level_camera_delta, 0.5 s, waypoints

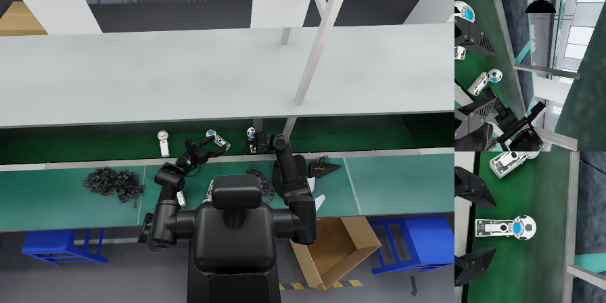R 158 1207 685, -6 87 50, 99 0 13, 79. L -42 1076 617, 69 23 68, 72 -21 -66, 83. Camera 1290, 0 89 46, 100 1 0

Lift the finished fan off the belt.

R501513505500500500499 L500500500500500500499
